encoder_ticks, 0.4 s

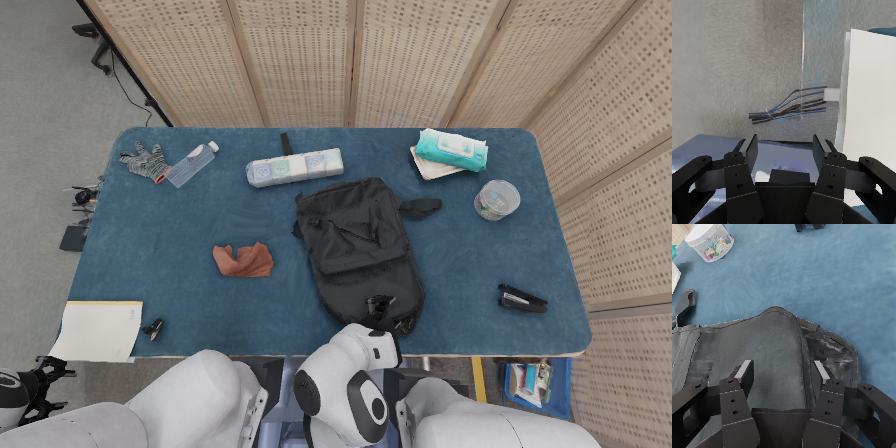R joints 2 -79 119 -170 67 123 69, 216 -137 60, 51 -55 -66, -86 -30 -41, 51. L joints 44 -2 49 -162 16 160 -62, -13 615 65, -7 0 -100, 99 8 -7, 50. Camera 134 2 851, 36 2 -93, 8 -100 0
2076,1149,3404,111,2809,3453,2836,51,2551,2029,2603,205,2229,3870,1348,50

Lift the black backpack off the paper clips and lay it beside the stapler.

2068,1148,3412,115,2821,3455,2832,51,2551,2029,2603,204,2230,3871,1348,50
